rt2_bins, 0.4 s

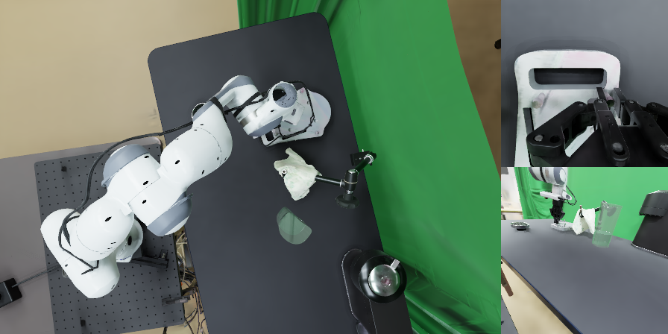R 572 350 47, -8 5 -100, -19 98 7, 13. Camera 474 112 1379, 1 4 -100, 99 -16 0

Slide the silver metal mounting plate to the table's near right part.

0 128 128 128 128 128 128 255
